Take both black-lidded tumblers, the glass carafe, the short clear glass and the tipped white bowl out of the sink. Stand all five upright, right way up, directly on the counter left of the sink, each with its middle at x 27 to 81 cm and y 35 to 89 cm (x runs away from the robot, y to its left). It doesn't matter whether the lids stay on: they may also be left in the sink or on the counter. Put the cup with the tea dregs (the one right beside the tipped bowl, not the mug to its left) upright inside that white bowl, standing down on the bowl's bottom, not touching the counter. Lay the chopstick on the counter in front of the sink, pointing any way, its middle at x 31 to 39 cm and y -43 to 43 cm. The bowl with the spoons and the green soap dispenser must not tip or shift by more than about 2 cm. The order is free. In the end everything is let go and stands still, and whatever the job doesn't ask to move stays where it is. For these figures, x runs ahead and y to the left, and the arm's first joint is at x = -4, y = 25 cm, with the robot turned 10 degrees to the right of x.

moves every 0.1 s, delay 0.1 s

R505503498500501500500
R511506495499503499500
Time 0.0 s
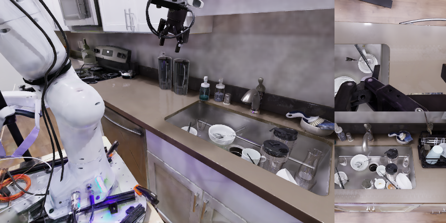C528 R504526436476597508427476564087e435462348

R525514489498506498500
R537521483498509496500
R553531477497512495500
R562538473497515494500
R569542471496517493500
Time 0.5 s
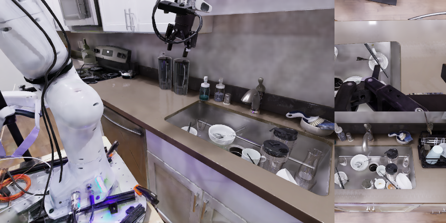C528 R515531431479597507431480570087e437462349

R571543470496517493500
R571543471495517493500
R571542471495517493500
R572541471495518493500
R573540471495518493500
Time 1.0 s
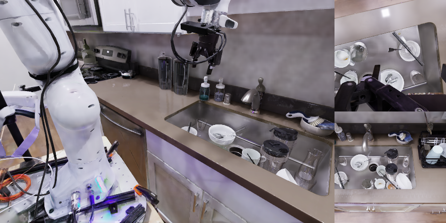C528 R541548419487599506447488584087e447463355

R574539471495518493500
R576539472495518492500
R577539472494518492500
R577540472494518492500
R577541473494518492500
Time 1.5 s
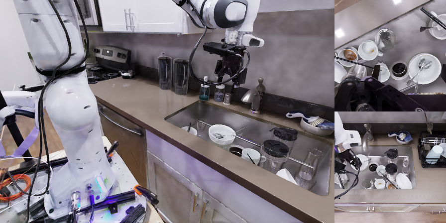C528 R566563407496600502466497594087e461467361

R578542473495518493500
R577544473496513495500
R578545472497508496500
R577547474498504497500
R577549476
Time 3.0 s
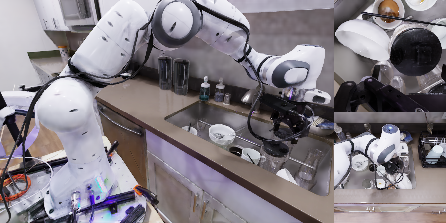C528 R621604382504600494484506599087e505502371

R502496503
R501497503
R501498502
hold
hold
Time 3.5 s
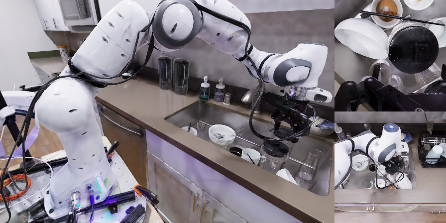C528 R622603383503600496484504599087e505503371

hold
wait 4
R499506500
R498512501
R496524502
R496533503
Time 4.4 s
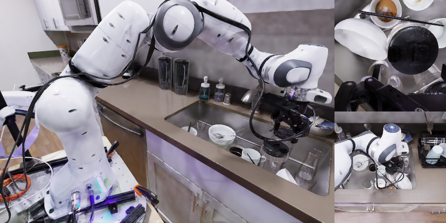C528 R622605383502600496483504599087e506504371

R497533502
R498530502501500498500
R500524501
R500518500
R501514500
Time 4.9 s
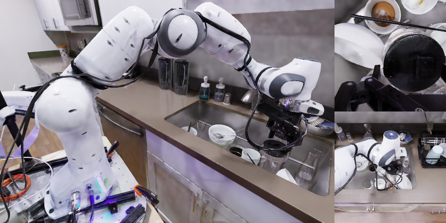C528 R620616384501600497483503599087e508508371

R501513500
R501509500
R501506500
R501503499
R501503499
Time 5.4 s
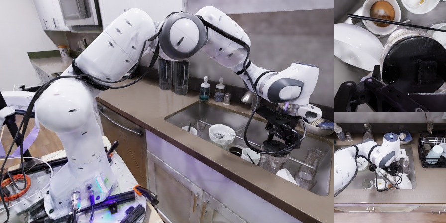C528 R620619385501600497483503599087e508510372

R500503499500500498460
R498503498500500499460
R496504497499500500460
R494506494499500501460
R494506494499500501460
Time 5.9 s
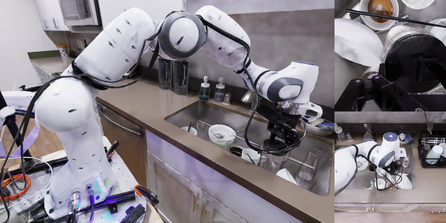C528 R622618386503600498483502599074e508509372

R494506494499500501460
R494506495
R494506495
R494506495
R494506495
R494506495
R494506495
R494506495
R494506495
R494506495
R494506495
R494506495
R494506495
R495499496
R495492497
R497474501
R498456504
R499430509
R499409513
R489402517
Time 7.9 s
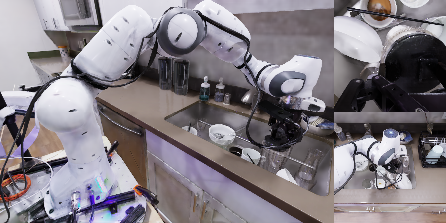C528 R622610387504600499483501598074e506506371

R478404519
R456418520498502501490
R439430521499502502490
R422442520500502502490
R412447518500502503490
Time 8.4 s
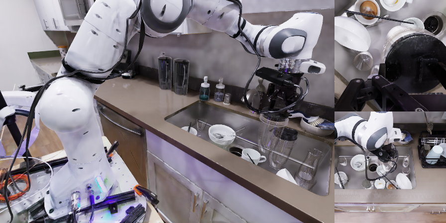C528 R615580398504600503481498598074e496492371

R407452519501503502490
R406455521501503501490
R407461525
R409467529501502499490
R412474535
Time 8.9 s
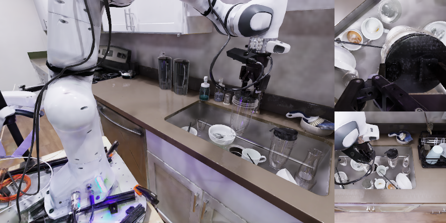C528 R586566410500600505481495598074e474474368

R415479537500503498490
R418485540499503498490
R422489541499503497490
R425491542499503497490
R428492543499503497490
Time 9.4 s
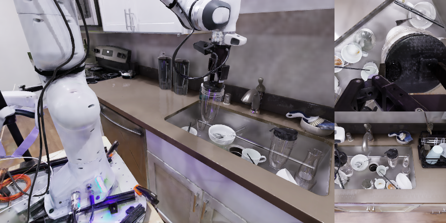C528 R555562429499600507481493598074e456466363

R430491543499503497490
R432491544499503497490
R433490544499503497490
R434490545499503496490
R435490545499503496490
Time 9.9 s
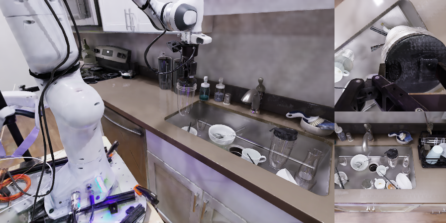C528 R526562449499600506480494598074e447464361

R436491546500503496490
R437491547500504497490
R438491548500504497490
R439491549500503497490
R440491552500503497490
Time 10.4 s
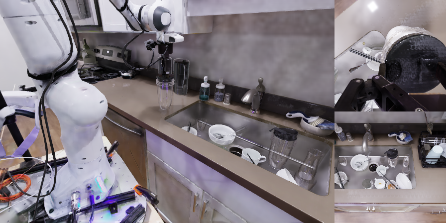C528 R498562468500600506481494598074e443463363

R441492556500503497490
R442492559500503498490
R443493561500503498490
R443493562500504499490
R448494558499504499490
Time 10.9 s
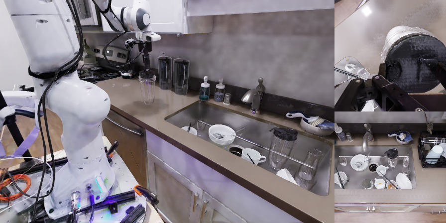C528 R471562486501600506480494598074e442465369

R453494554499504499490
R463497546498503499490
R471500539498503499490
R481506532498503499490
R486510527498504498490
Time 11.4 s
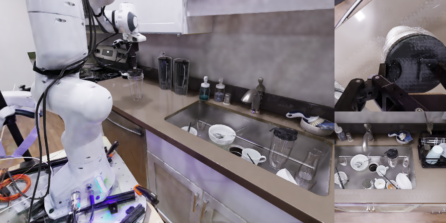C528 R451564503500600507480493598074e444468381

R494511520498504498490
R498509515498504498490
R502506512499503498490
R505504510500503498490
R506499509501503498490
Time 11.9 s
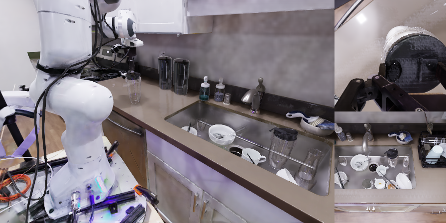C528 R447570506500600505481495598074e446471388

R505497508501503498490
R505497508501503498490
R505497508501503498490
R505497508501503498490
R505497507500503498490
R504497505
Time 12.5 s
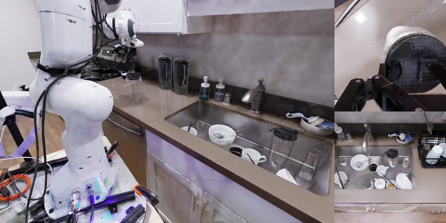C528 R448571508501600505482495598074e447472388

R502497503
R501497500
R501497498
R501497497
R501498496
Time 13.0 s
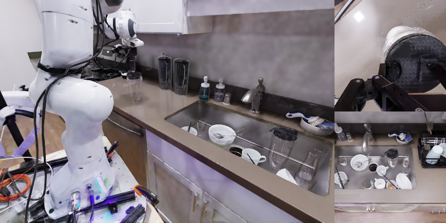C528 R448570510502600506484494598074e447473390

R500499496
R500499497
R500499498
R500499498
hold
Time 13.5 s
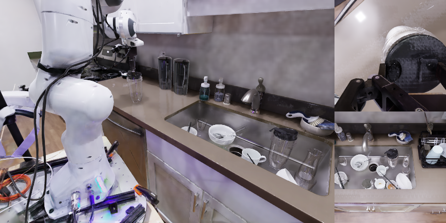C528 R448570509502600505484495599074e447473390

hold
hold
R500499499500499500514
R500499499500499500513
R500499499500499500513
R500500499500499500508
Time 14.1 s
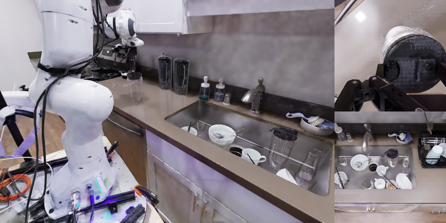C528 R448570509502600505484495599083e447473390

R500502498
R500504498
R500504498
R500504498
R500504499
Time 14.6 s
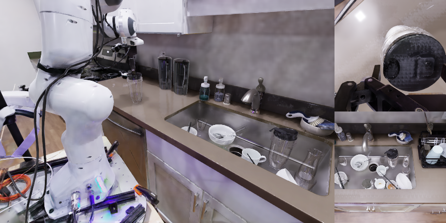C528 R448569509502600505483495598087e447472389

R500503499
R500502500
R500494500
R500487500
R502476498
R504465495
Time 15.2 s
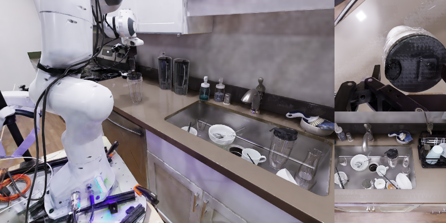C528 R449569508503600505482496598087e446472388

R515468486502502500500
R525475477504503500500
R542485463505504500500
R553493451506504499500
R561497444508505499500
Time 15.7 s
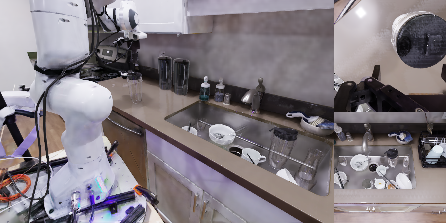C528 R458561503504600507484494599087e445468381

R564498439509505498500
R563498437510505498500
R562498437510505498500
R561497439510505497500
R561497440510504497500
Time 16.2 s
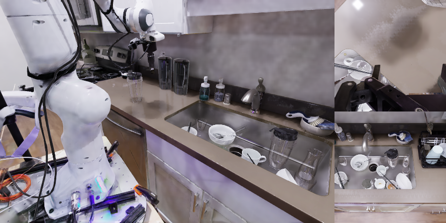C528 R484560482506599514490487599087e441464364

R561498442511504497500
R562499444511504497500
R563501445510505497460
R563503447510505497460
R564506450510505497460
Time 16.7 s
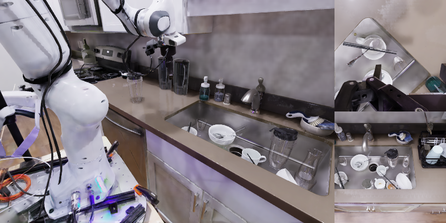C528 R510561459510597523496477597079e437462352

R565508452510505496466
R567510453510505496476
R568512454510505496487
R570514456510505496500
R573517457509505495500
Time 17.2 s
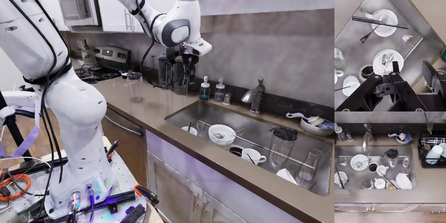C528 R535564438514593533501466594039e440462348

R575519458508505495500
R577519459508506495500
R581518460507506495500
R584518460507506495500
R586518459506505495500
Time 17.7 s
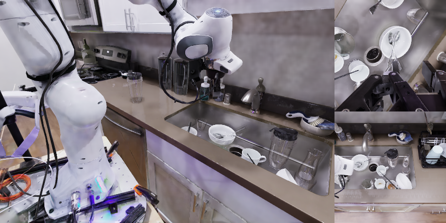C528 R560571419520588544506454589039e449463352

R586519458506505495500
R586520459506504496500
R586520459506504497500
R588523462506504497500
R589525464507505497500
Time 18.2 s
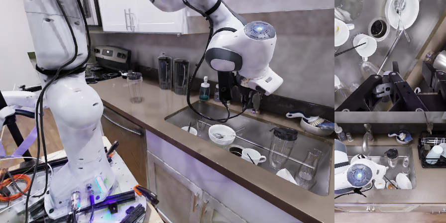C528 R587577401527582550511445583039e466469362

R592531471506504497500
R593536477504502498500
R591541492
R588545504
R577544513
